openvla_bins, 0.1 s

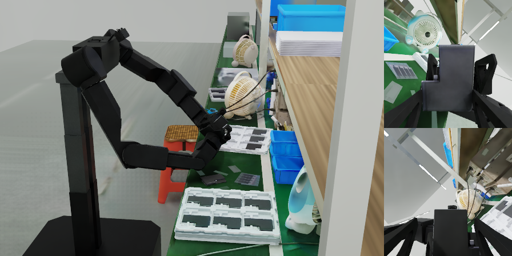R 118 -25 1887, 37 -68 63, 71 65 28, 76. L 99 9 1919, 26 17 -95, -70 -64 -31, 65. Camera 805, 0 -94 -34

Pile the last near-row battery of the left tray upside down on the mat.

128 128 128 128 128 128 197 128 128 128 128 128 128 131
